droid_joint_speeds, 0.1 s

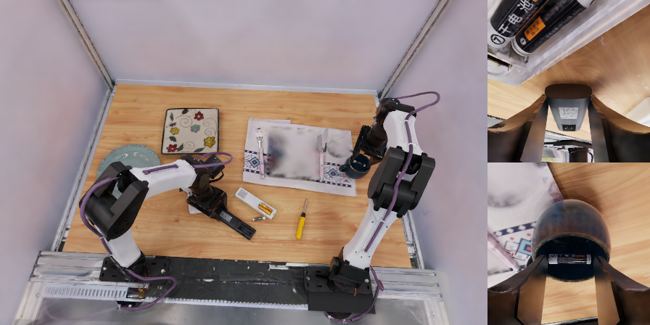R joints -16 122 102 -64 -1 8, 386 -416 75, 10 -4 -99, -41 -91 -1, 43. L joints -38 103 57 -43 11 -97, 194 65 14, -11 -16 -98, 85 -52 -1, 39. Camera -106 -17 937, 47 1 -88, 4 -100 1

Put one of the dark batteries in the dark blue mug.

[-0.01, 0.02, -0.08, 0.10, 0.00, 0.00, 0.65, 0.00, 0.00, 0.00, 0.00, 0.00, 0.00, 0.74]
